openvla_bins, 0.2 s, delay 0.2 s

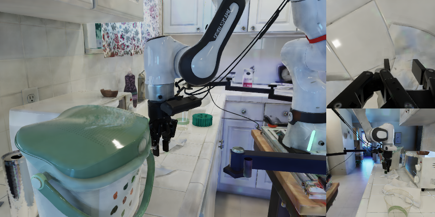R -7 133 764, 2 97 26, -69 20 -70, 40. Camera 374, 0 -97 -25

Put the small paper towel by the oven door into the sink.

128 135 130 128 128 128 116
